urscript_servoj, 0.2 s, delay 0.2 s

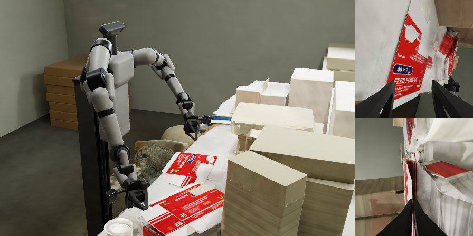R joints -66 55 -121 -64 -126 -10 -56, 416 -586 95, 74 -64 -19, -18 9 -98, 2. L joints -8 78 -44 -128 128 9 -2, 368 112 77, 53 -70 -47, 29 -37 88, 44. Camera 926 -1647 841, -33 88 -34, 94 35 0
servoj([-1.1515, 0.9521, -2.1109, -1.1166, -2.1908, -0.1806, -0.9740]) # right
rq_move(250) # right
servoj([-0.1408, 1.3687, -0.7710, -2.2416, 2.2280, 0.1577, -0.0321]) # left
rq_move(131) # left

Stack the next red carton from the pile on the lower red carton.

servoj([-1.1608, 0.9481, -2.1370, -1.1120, -2.1820, -0.1698, -0.9714]) # right
rq_move(255) # right
rq_move(128) # left
